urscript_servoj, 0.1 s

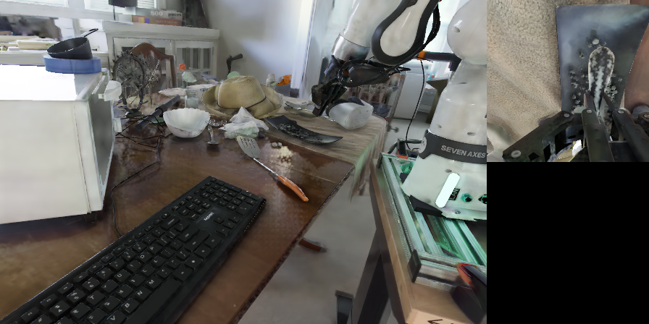R joints -35 -16 -15 -176 -39 181 25, 223 288 105, 21 27 -94, -80 59 -1, 13. Camera -662 260 308, 88 25 -41, 30 -95 7
servoj([-0.6062, -0.2797, -0.2676, -3.0719, -0.6838, 3.1658, 0.4294])
rq_move(217)

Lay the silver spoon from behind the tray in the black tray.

servoj([-1.1482, -0.0673, 0.3257, -3.0597, -0.4524, 3.3625, 0.3052])
rq_move(254)
